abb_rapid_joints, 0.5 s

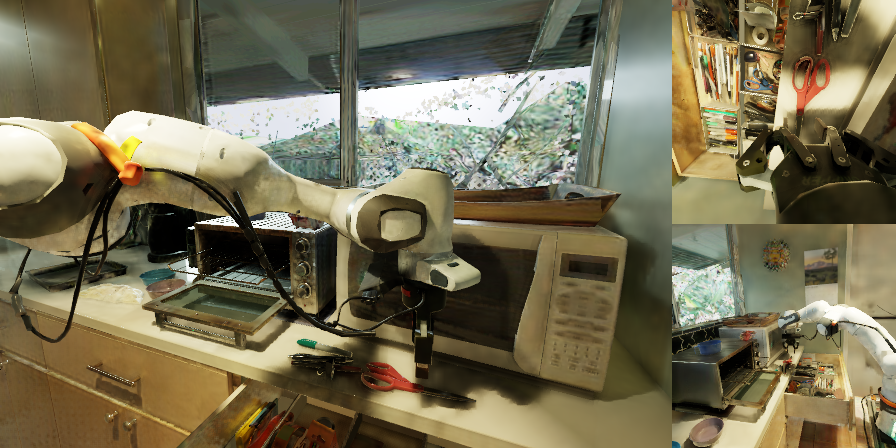R joints -18 50 -29 -62 23 109 31, 632 -442 65, 0 -1 -100, 97 25 0, 53. Camera 125 -546 410, 86 48 -17, 48 -88 0
MoveAbsJ [-17.7,50.1,-29.2,-61.7,23.2,108.8,30.7], vmax, fine, tool0;
g_MoveTo 52.7;

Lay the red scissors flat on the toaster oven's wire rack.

MoveAbsJ [-19.2,52.9,-29.1,-57.0,24.1,106.0,33.7], vmax, fine, tool0;
g_MoveTo 53.1;
